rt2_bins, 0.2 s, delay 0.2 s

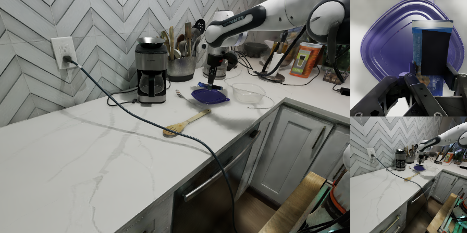R 680 -134 69, 0 1 -100, -60 80 1, 39. Camera 59 606 464, 65 -54 -53, -61 -79 5

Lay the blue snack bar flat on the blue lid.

0 128 129 120 128 128 128 255
